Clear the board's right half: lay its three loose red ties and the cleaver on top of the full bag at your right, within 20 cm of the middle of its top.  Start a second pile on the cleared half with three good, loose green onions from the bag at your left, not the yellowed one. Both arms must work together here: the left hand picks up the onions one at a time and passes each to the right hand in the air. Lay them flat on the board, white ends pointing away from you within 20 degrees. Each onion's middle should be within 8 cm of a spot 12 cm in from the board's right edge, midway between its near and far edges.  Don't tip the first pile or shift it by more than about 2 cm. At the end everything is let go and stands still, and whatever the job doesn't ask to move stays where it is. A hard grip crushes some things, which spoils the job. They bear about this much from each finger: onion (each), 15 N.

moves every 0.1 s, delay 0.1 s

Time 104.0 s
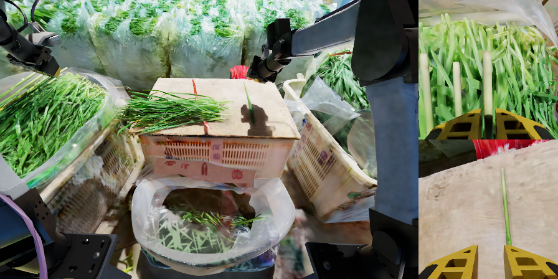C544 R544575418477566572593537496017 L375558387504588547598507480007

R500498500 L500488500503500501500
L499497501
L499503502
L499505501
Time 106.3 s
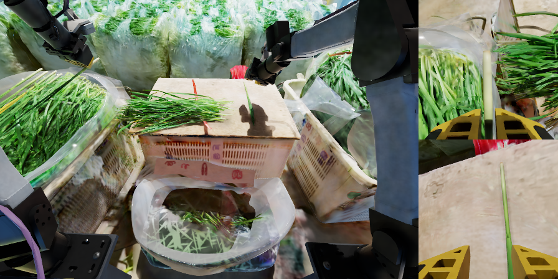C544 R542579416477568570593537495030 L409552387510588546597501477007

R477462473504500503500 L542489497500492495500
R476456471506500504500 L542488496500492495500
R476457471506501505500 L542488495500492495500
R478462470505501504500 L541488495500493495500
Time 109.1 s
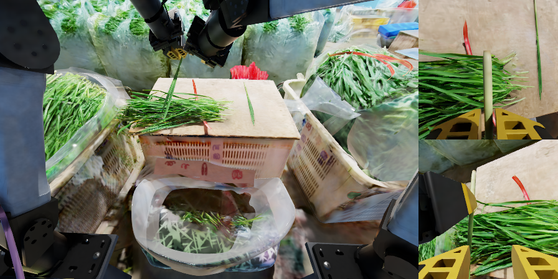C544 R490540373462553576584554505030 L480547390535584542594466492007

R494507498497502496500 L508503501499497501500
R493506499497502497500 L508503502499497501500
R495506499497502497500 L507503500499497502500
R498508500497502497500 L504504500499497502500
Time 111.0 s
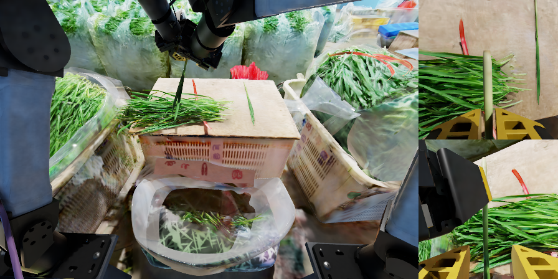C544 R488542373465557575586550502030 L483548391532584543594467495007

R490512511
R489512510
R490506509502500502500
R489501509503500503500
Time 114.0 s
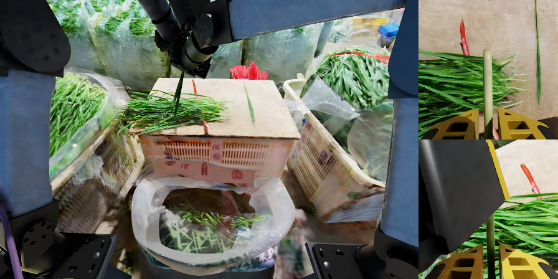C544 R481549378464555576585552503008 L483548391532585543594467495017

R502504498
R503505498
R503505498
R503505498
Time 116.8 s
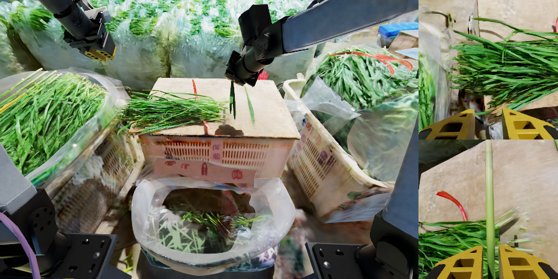C544 R521564393473563573588546493008 L425545382515589543599488490017

R519498529506494501500 L461497494504505506500
R514499527505495501500 L467497495504504505500
R512498530506495500500 L468497496504505506500
R510492534508494501500 L468497496504506506500
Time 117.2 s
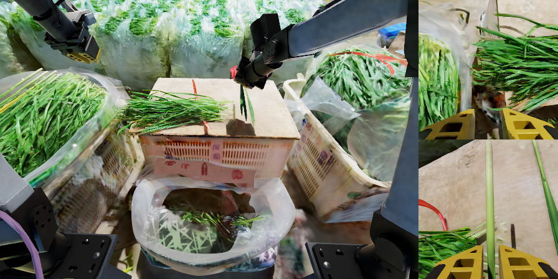C544 R529572397475567570590543491008 L413547380512589544599492489017

R513492540508494501500 L461498495504505506500
R511490534508495501500 L468498496504504505500
R512493534507495501500 L468500496503505506500
R511494534507494500500 L468500497503506506500
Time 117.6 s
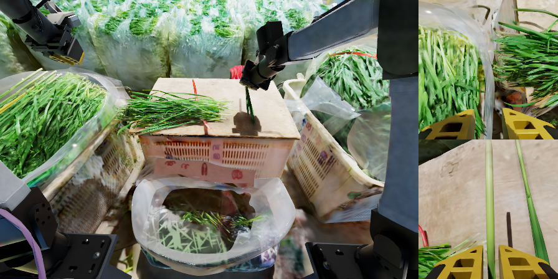C544 R536577405477568570591541491008 L402547379508589545599497487017

R513497539507494500500 L462501498504505506500
R511496532506495500500 L467502499503504505500
R513499530505495500500 L467505501502504505500
R513500532505495500500 L466509502501505504500
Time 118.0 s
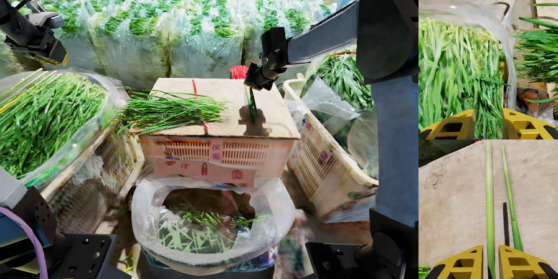C544 R541581414478567571592539491008 L391547377505588548599503486017

R516504536504495499500 L458512503501505503500
R513502527503496499500 L465511505501504503500
R511505520502496499500 L465509507501504503500
R506503516502495500500 L466507508502505503500
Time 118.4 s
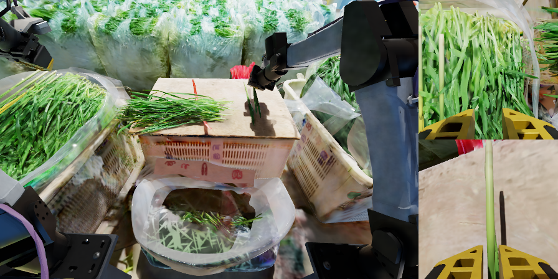C544 R547587422480568571593537491008 L380550375503588547599505485017

R504502519503495500500 L464507509502504502500
R504500516503495500500 L469510505501503501500
R504500513503495501500 L474510504500503501500
R502499511503495501500 L480509505500504501500
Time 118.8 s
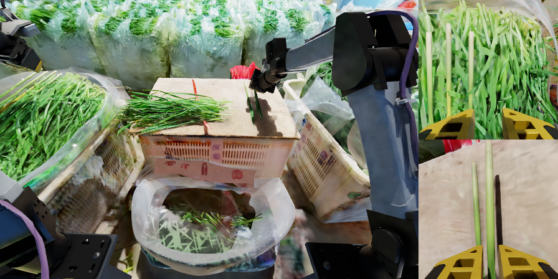C544 R549591424481568570593535491008 L370552376501587549598508484017

R500498511504496502500 L481507505500503501500
R499497511504496502500 L482508503
R498493511505496502500 L487508502
R498492511506496503500 L492507502
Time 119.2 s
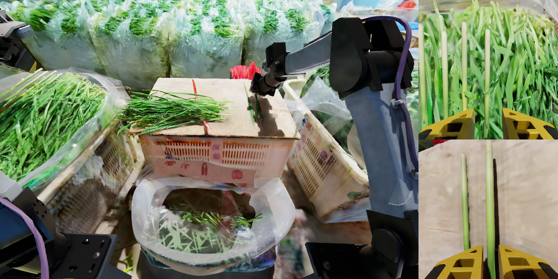C544 R550595424481570569593534491008 L365552378500587550598510483017

R498492512506496503500 L496507502499502498500
R498493512506496503500 L498507502499502498500
R498496512506496503500 L498507501499502498500
R498497513507496502500 L497508501498502498500
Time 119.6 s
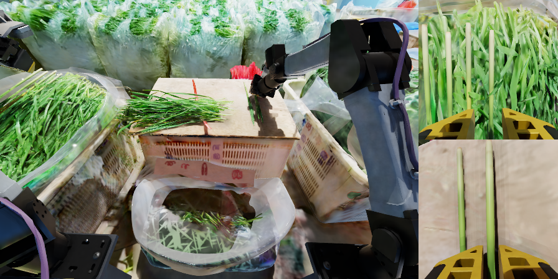C544 R550596424481570569593535491008 L365552378500586550598510482017

R498497512506496502500 L497507500
R498497511506496502500 L499505499
R499497510505496502500 L501502498
R499498509505496502500
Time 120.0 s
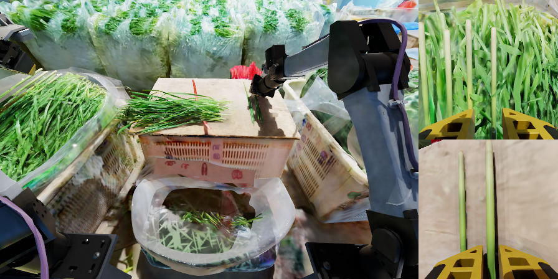C544 R550596425481569570593535492008 L364554378502587549598508481017

R499497509505496502500
R499498509504496502500
R499498507504497502500
R498498506503498501500
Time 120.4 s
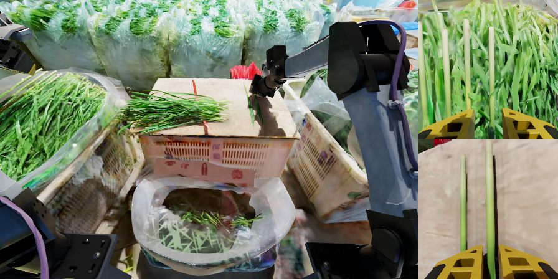C544 R550595427478567571593536494008 L364554378502587549598508481017

R498498503
R498498502
R498498501
R499498500
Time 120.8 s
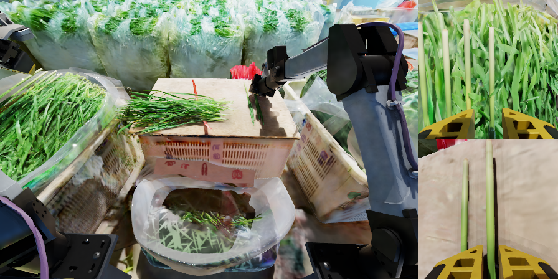C544 R550595428477566572593537496008 L364554378502587549598508481017

R499498500
hold
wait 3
R499499499499500500510 L503507507
R499499499499500500510 L506514515500501500500
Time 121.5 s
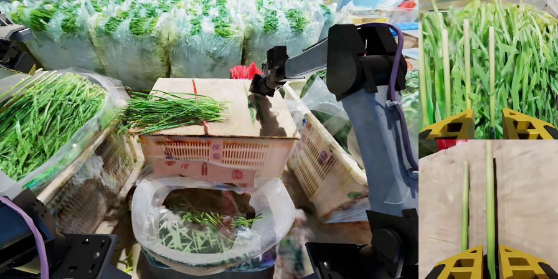C544 R550595428477565572593537496011 L364554378503587549598508481017

R500500499499500500506 L508522522
L509526528501502501500
R503492498 L508525525
R505483498 L505523519
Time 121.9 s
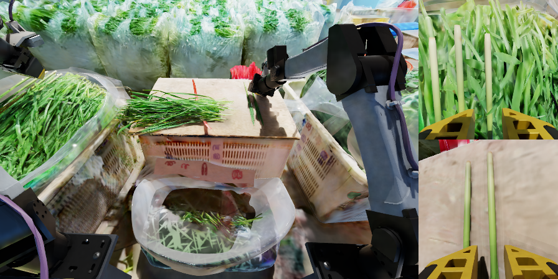C544 R550595428477565572593537496017 L367560384505587548597507478017

R505472494 L501522512
R506460490 L499523509
R504453485 L500519507
R503448482 L501515506
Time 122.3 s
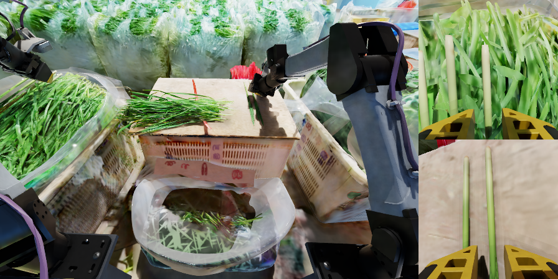C544 R550594426477568569593536495017 L366565386504587549597508478017

R502448482504500501500 L502510505
R501455483504500501500 L503509504
R500467486 L503509503
R499472487 L503509502
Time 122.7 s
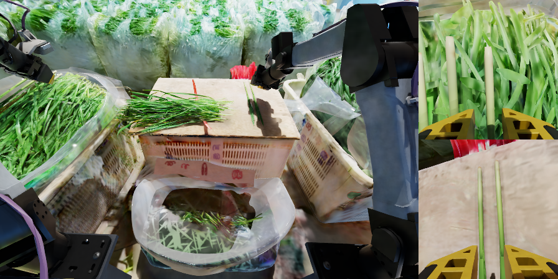C544 R550584423477567571593537496017 L366565387504587550597508478017

R499473487 L503507501
R498471487 L502506500
R498467488 L502506499
R498466488 L502506499
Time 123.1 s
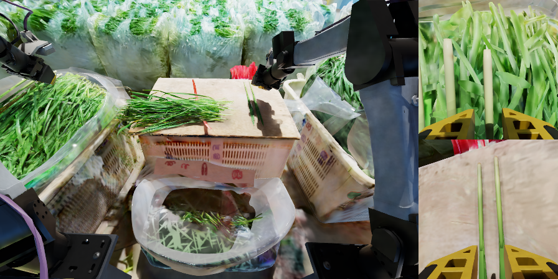C544 R551584421477567570593537495017 L366566387503586550597509479017

R499467487 L502506499
R499471488 L502506499
R498475490 L502506499
R498477491 L502506499
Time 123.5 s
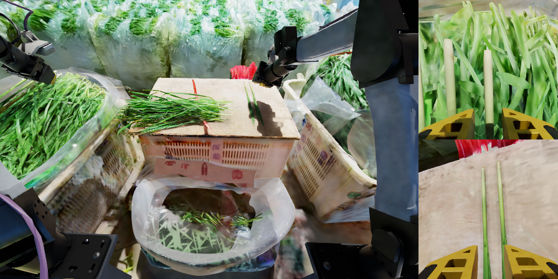C544 R551581420477567571593537496017 L366566387503586550597509479017

R498478491 L502506499
R498478492 L502506499
R498478492 L502506499
R498478494 L502506499
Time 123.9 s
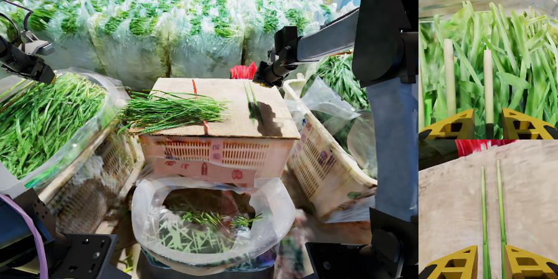C544 R551580419477567570593537495017 L366566387503586550597509479017

R497481497 L502506499
R497489499 L502506499
R498499499 L502506499
R499505499 L502506499
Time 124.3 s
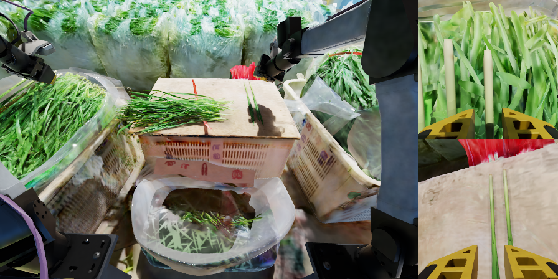C544 R550574418476565572593537497017 L366566387503586550597509479017

R501505500 L502506499
R501504500 L502506499
R501503500 L502506499
R501503500 L502506499
R501503500 L502506499
R501503500 L502506499
R501503500 L502506499
R501503500 L502506499
R501503500 L502505500
R500503500 L501504500
R500502501 L501504500
R500502501 L501504500
L501504500498500500489
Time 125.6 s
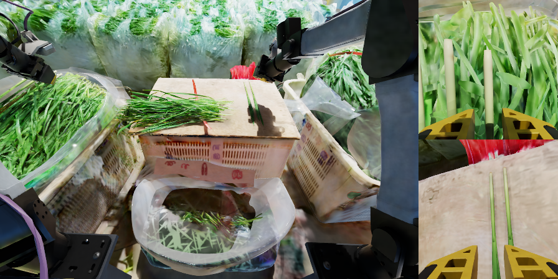C544 R550574418476565572593538497017 L366566387503586550597509479017

L501504500498500500489
L502504499
L503504499
L503504499
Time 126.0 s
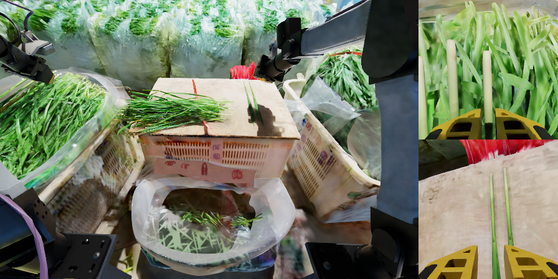C544 R550575418476565572593538497017 L366566388501586550597510480006

L503504499
L503504499
L503504499
L503504499
L503504499
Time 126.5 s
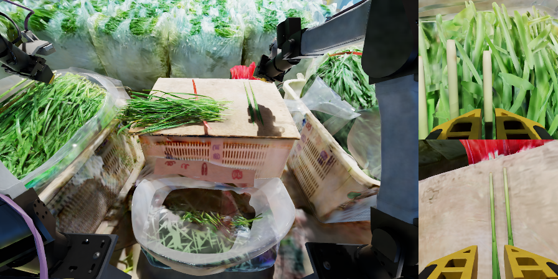C544 R550575418476565572593538497017 L366566388501587550597510480006

L503491497
L504479496
L504467493
L505455491
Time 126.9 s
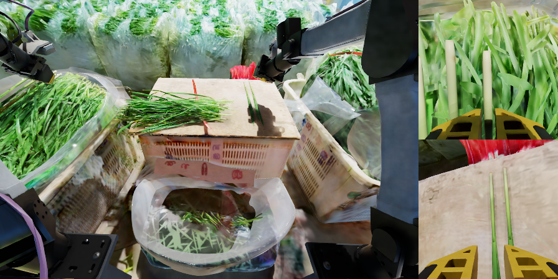C544 R550575418476565572593538497017 L368565387504588546597507479006

L500457493503500501500
L495465494505499502500
L495478494504499501500
L495481495504499501500
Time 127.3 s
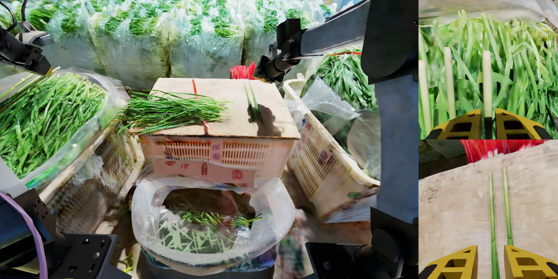C544 R550575418476565572593537496017 L369559386505589545597506478006

R500498501 L494481496505499502500
R500498500 L493480498505499502500
R500498500 L494480499505500502500
R500498501 L495480499505500502500
R500498500 L495481499505500502500
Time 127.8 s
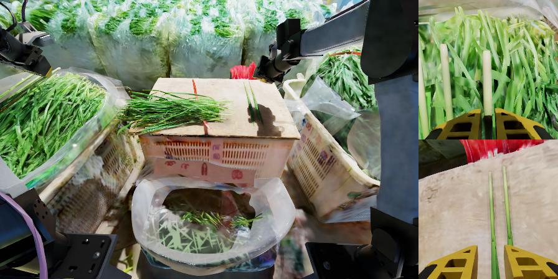C544 R550575418476565572593537496017 L369559386505589546597506478006

R500498500 L496484499504500502500
L498485500504500502500
L500486501504501502500
L500490501503501502500
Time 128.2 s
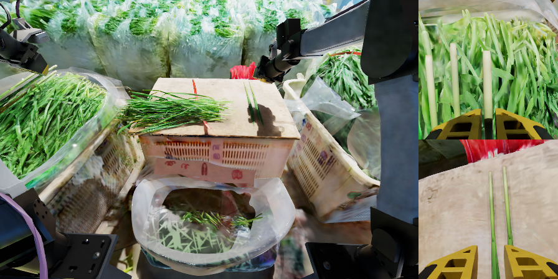C544 R550575418476565572593537496017 L368556385504588548597507479007

L500496501
L499501501
L499504502
L499504502
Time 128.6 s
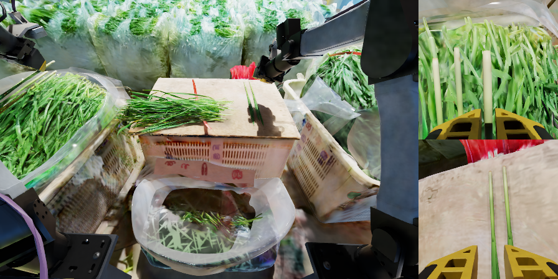C544 R550575418476565572593537496017 L368554385504587549597508478007

L499504501
L499504501
L500504500
L500505499
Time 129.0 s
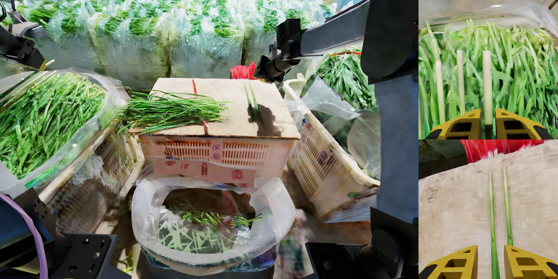C544 R550575418476565572593537496017 L368553386503586550597509478007

L500505499
L500505499
L500503499
L500503499
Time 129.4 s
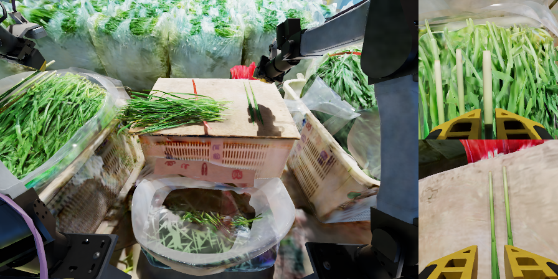C544 R550575418476565572593537496017 L368554386504587550597509478007

L500502499
L500502500
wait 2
L512498499
L525496498
L537492497
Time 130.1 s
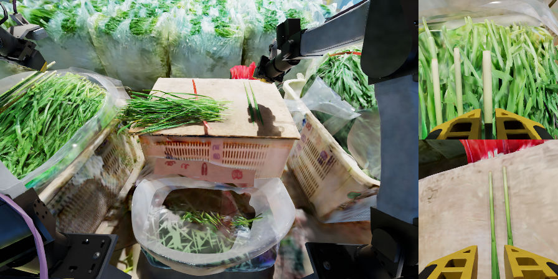C544 R550575418476565572593537496017 L369556384505588548597507478007

L545482500
L546477503503498502500
R496496496500500500513 L544480503502496501500
R492493491500500500513 L542486502501495500500
